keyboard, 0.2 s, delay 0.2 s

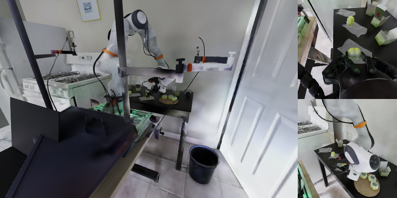R -5 403 1081, -63 70 35, 50 2 87, 51. Camera 446, 0 38 93, 100 0 0

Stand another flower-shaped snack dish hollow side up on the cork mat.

> d23 r4 s9 k7 e6 l7 x40
